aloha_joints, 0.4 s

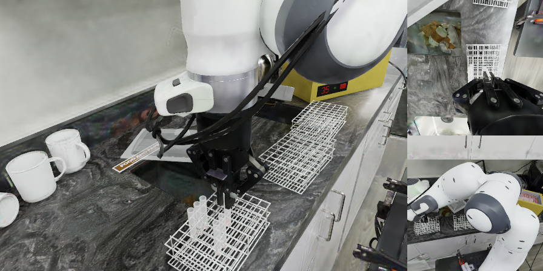R joints 32 9 19 -126 -4 135 -47, 344 428 104, 2 0 -100, -98 -19 -1, 12. Camera 105 671 414, 66 -57 -49, -68 -73 -7
[0.564, 0.162, 0.333, -2.198, -0.076, 2.352, -0.829, 0.13]

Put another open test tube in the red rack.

[0.556, 0.054, 0.338, -2.137, -0.002, 2.185, -0.882, 0.00]
